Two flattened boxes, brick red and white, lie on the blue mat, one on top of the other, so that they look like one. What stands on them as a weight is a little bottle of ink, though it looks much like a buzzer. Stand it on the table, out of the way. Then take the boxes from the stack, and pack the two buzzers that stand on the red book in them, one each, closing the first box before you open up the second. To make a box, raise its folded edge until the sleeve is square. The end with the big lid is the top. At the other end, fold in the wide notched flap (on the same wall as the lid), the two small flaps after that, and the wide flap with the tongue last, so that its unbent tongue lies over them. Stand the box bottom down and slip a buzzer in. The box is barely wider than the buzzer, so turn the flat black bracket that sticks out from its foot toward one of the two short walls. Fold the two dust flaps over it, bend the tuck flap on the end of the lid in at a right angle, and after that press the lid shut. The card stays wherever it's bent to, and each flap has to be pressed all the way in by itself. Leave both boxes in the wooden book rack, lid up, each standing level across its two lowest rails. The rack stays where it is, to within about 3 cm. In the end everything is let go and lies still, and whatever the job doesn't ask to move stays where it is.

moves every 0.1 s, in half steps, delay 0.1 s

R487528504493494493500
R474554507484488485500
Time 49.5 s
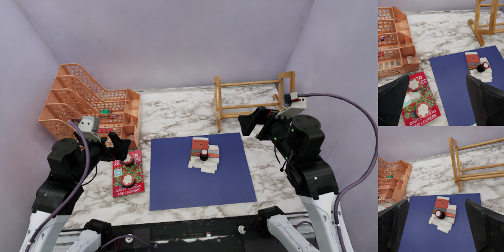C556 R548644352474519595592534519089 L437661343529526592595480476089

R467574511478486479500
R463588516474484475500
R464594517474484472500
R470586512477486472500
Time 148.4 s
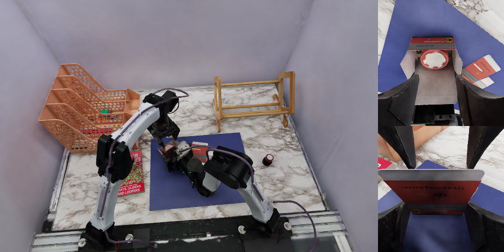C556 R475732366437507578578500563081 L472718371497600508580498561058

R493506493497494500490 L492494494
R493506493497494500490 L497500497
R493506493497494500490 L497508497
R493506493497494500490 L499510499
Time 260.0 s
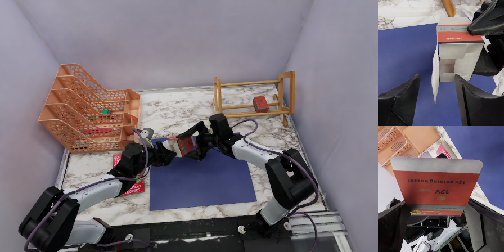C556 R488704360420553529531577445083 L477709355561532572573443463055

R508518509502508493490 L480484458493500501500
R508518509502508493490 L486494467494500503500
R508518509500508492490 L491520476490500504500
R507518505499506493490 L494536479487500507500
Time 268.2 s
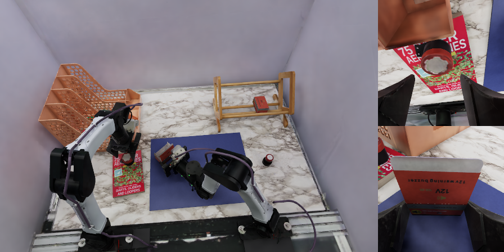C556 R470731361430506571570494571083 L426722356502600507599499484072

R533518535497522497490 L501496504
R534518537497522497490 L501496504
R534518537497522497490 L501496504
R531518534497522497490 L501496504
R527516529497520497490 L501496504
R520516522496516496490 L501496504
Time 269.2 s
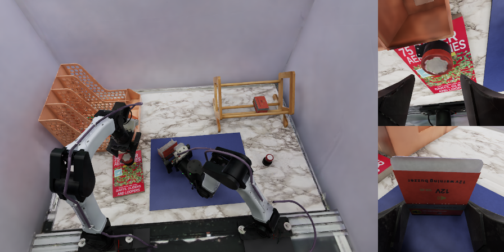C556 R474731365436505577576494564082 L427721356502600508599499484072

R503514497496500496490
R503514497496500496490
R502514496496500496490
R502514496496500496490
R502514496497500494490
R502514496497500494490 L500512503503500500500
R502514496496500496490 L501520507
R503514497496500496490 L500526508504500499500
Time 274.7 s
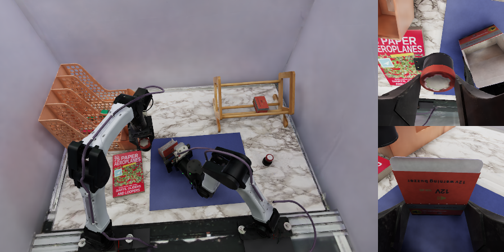C556 R474731366437505577577494563082 L450710367498599513597498524050

R502512496 L581490526501438504490
R502512496 L556494516500452506490
R502512496497498494490 L548494510500456506490
R500512494497498494490 L541496503498460507490
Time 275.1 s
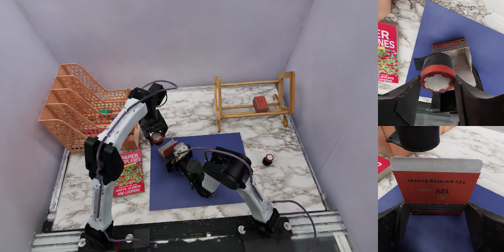C556 R474731366437505577577495563082 L462709372496599514589497546050

R500512494497498494490 L544494506500464506490
R502512496 L542498504500470506490
R500512494 L531506493498478507490
R500512494 L520512487498486507490
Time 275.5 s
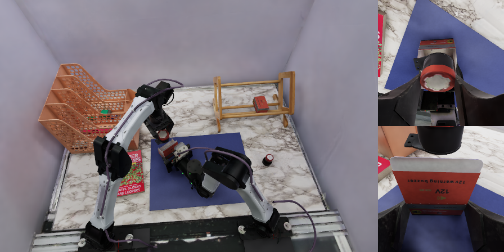C556 R474731366437505578577495563082 L468709374494599513581497559050

R500512494 L515514484498490507490
R500512494 L513516485500494506490
R500512494 L513518485500496506490
R500512494 L516514485501496504490
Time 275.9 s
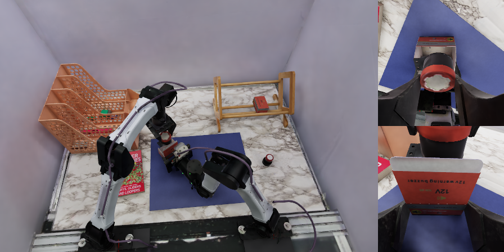C556 R474731366437505578577495563082 L469711372491599510578500563050

R500512494497498494490 L517504492506498503490
R500512494 L516496496510498502490
R500512494 L513490499510498502490
R500512494 L508486500510498502490
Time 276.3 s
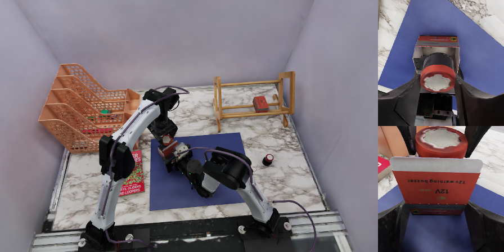C556 R474731366437505578577495563082 L471715371490599507577503563050

R500512494 L508476503511498500490
R500512494 L507476502511498500490
R500512494 L508476500508500500490
R500512494 L507476499508500500490
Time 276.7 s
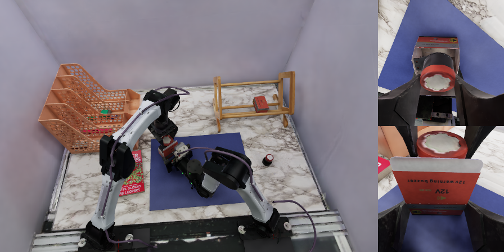C556 R474731366437505578578495563082 L471715371490599508577503564050

R500512494497498494490 L504480499506500500490
R500512494497498494490 L500488500
R500512494497498494490 L499494501
R500512494
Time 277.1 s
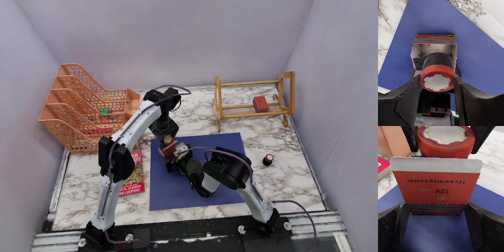C556 R474731366437505578578495563082 L472713371490599512577501564050

R500510494
R500510494
R500510494 L503510497499502499490
R500510494 L507516496499506496490
R500510494 L509522492499508496490
R500510494 L509520492499506496490
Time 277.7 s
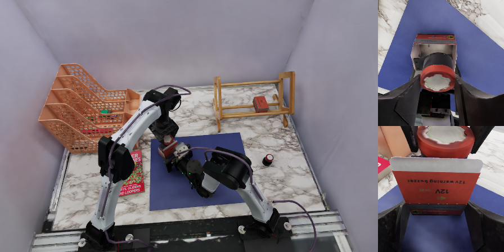C556 R474731366437505578578495563082 L472713371489599512577501564050

R499510493 L507516493499506496490
R500510494 L509516495500504497490
R500510494 L506520492
R499510493 L505522490
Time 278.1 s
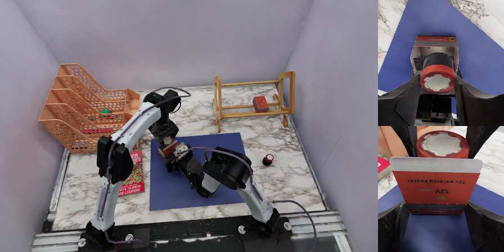C556 R474731366437505578578495563082 L472715370490599512577500564050

R499510493 L505518493
R500510494 L506510495
R500510494 L504506496
R499510493 L506504495
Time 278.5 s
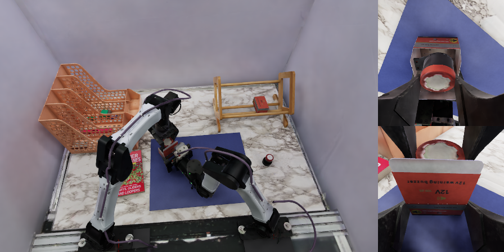C556 R474731366438505578578495563082 L471717370489599512577501564050

R499510493499496496490 L505506493
R499510493499496496490 L503506492
R499512493499496496490 L505506493
R499512493497496494490 L503502494
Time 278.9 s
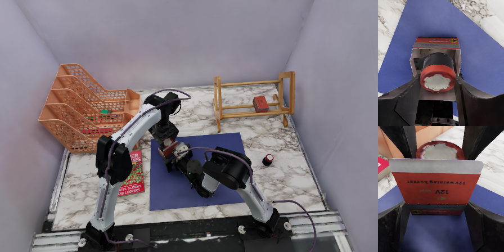C556 R474731366438505578578495563082 L471718370490599512577501564050

R499512493497496494490 L506500497
R499512493497496494490 L503500497
R499512493499496496490
R499510493
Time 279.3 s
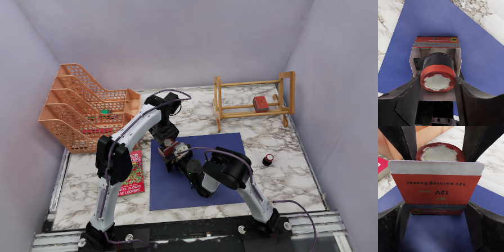C556 R474731366438505578578495563082 L472718369490599512578500563050

R499510493499496496490
R499512493497496494490
R499512493497496494490
R499512493497496494490 L500500497
R499512493499496496490 L500500494499498501490
R499510493 L500506494
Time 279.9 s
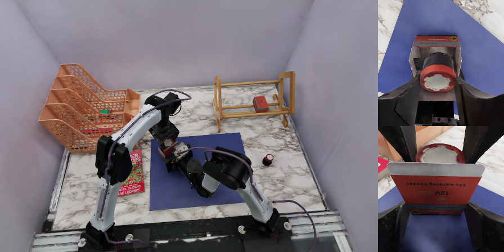C556 R474731366438505578578495563082 L472718369491599512578500562050

R499510493 L500512497497498503490
R499512493497496494490 L500518497
R499512493497496494490 L500520500494498503490
R499512493497496494490 L500526500493498504490
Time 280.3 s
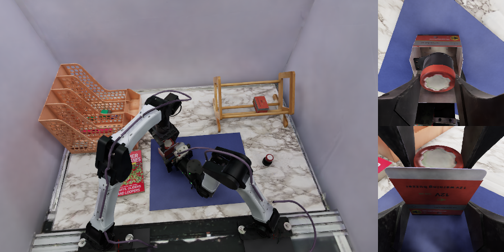C556 R474731366438505578578495563082 L472718369490599511578501562050

R499512493499496496490 L500526500493498504490
R499510493 L500530500493498504490
R499510493 L501536501493498504490
R499512493497496494490 L501542501491498505490
R499512493497496494490 L500544500490498507490
R499512493497496494490 L499548499490498507490
R499512493499496496490 L499554499488498508490
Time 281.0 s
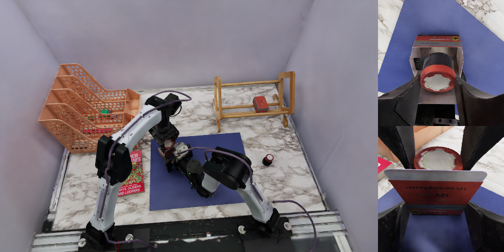C556 R474731366438505578578495563082 L472719369490599511578501562050

R499510493 L499554499488498508490
R499510493 L500552500491498505490
R499512493497496494490 L499550501494498503490
R499512493497496494490 L500546503497498503490
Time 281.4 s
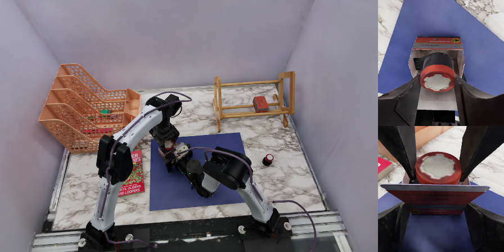C556 R474731366438505578578495563082 L472721369490599510578502562050

R499512493497496494490 L499542501499498501490
R499512493499496496490 L500534503
R499510493 L500534503501498499490
R499510493 L503524503
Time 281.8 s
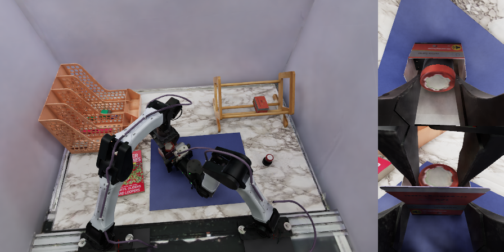C556 R474731366438505578578495563082 L472726369489599510578502562050

R499512493497496494490 L503522503
R499512493497496494490 L503518506
R499512493497496494490 L503516503
R499512493499496496490 L501520501500498497490
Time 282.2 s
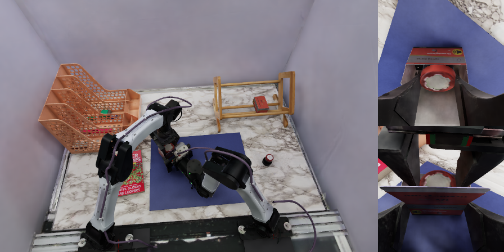C556 R474731366438505578578495563082 L472729369489599511578502562050

R499510493499496496490 L501526501
R499510493499496496490 L501528501
R499512493497496494490 L501528501
R499514493497496494490 L501526501
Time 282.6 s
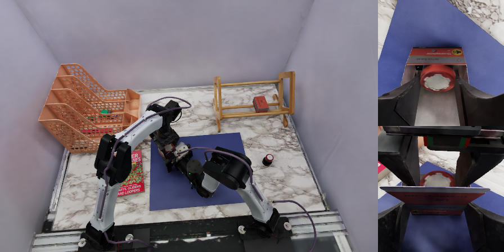C556 R474731366438505578578495563082 L472729369490599513578500562050

R499512493497496494490 L501526501
R499510493499496496490 L501526501
R499510493499496496490 L501526501
R499510493499496496490 L501524501
R499512493497496494490 L501524501
R499512493497496494490 L500524503
R499512493497496494490 L500522503
R499510493499496496490 L500522503
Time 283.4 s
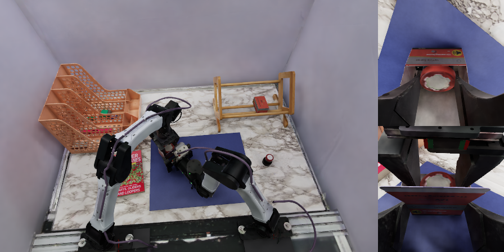C556 R474731366438505578578495563082 L472729369491599513578499562050

R499510493499496496490 L500520503
R499510493499496496490 L501518501
R498512491497496494490 L501512501
R498512491497496494490 L501510501
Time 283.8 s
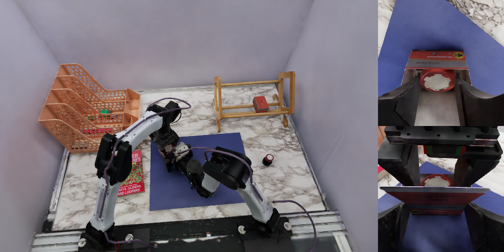C556 R474731366438505578578495562082 L472731369491599511578500562050

R498512491497496494490 L501510501
R498510491499496496490 L501512501
R498510491499496496490 L503514503
R498510491499494496490 L503514503
R498510491499494496490 L503514503
R498512491497494494490 L503514503
R498512491497494494490 L503512503
R498512491499494493490 L503512503
R498510491499494496490 L501512501
R498510491499494496490 L503512503
R498510491499494496490 L503512503
R498512491499494493490 L503512503
R498512491499494493490 L503512503500500500514
R498512491499494493490 L503512503500500500510
R498512491499494493490 L503512503500500500509
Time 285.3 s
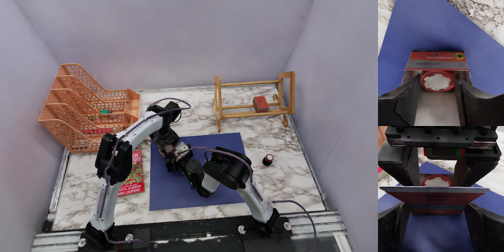C556 R475731366439505579579495562082 L471731369491599511578500562054

R495510488499494496490 L503510503
R495510488499494496490 L504508504
R495510488499494496490 L503508503
R495510488500492494490 L503508503
R495510488500492494490 L504508504
R495510488500492494490 L504484504
R495510488499494496490 L504458504504500499500
R495512488497494494490 L497440508503498500500
R495512488499494493490 L490420512
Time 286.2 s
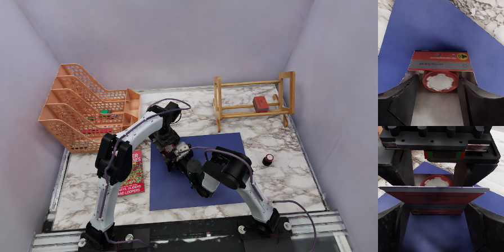C556 R475731367439505579579495561082 L472731369491599511578500562058

R495510488500492494490 L492408512
R495508488500492494490 L490410507
R495510488499492496490 L487432498
R495510488499492496490 L485452495
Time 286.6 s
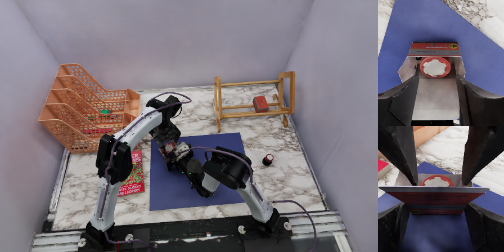C556 R475731367439505579579495561082 L473723371493599513579498562059

R495508488499494496490 L483468494
R495508488499494496490 L485470495
R495508488499494496490 L485470498
R495508488499494496490 L485468498
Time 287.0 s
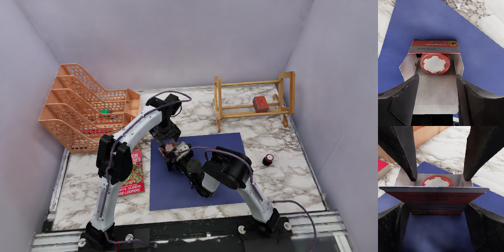C556 R475731367439505579579495561082 L473721371493599512579498562059

R495508488499494496490 L486470499
R495508488499494496490 L486478499
R495508488499494496490 L489488497
R495510488499494496490 L493492498
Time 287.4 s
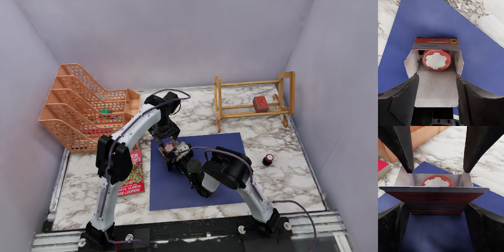C556 R475731367439505579579495561082 L472719371492599512578499562059

R495508488499494496490 L496494501
R495508488499494496490 L498494504
R495510488499494496490 L500494503
R495508488499494496490 L501494504
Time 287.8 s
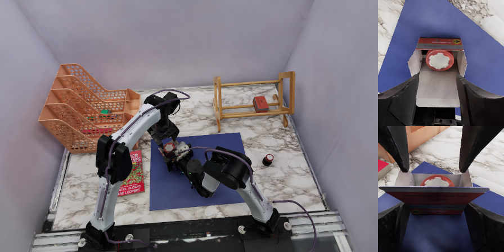C556 R475731367439505579579495561082 L471719370491599511578500563059

R495508488499494496490 L503494503
R495508488499494496490 L503494503
R495508488499494496490 L503494503
R495508488499494496490 L503494503
R495508488499494496490 L503494503
R495508488499494496490 L501494501
R495508488499494496490 L503494500
R495508488499494496490 L503494500
R495508488499494496490 L501494499
R495508488499494496490 L501496499
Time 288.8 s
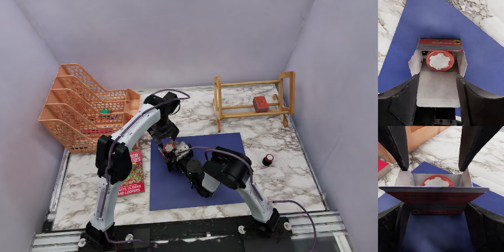C556 R475731367439505579579495561082 L471718370491599511578500563059

R495508488499494496490
R495508488499494496490
R495508488499494496490
R495508488499494496490
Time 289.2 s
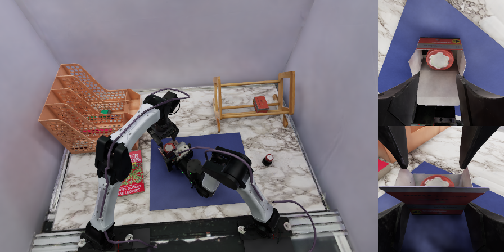C556 R475731367439505579579495561082 L471718370491599512578500563059

R495508488499494496490
R495508488499494496490 L519500521505502490481
R495508488499494496490 L539498543508504479481
R495508488499494496490 L557494556511506471466
R495508488499494496490 L568500562510508466479
